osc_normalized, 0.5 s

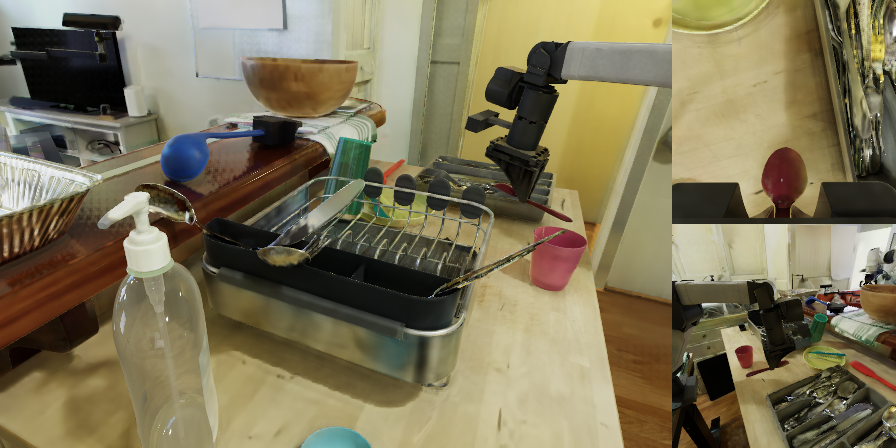R 353 -217 85, 14 -7 -99, -29 -96 2, 13. Camera 382 619 380, 37 -82 -44, -91 -42 2

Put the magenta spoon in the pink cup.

[-0.112, 0.165, 0.206, -0.106, -0.393, 0.096, 1.00]
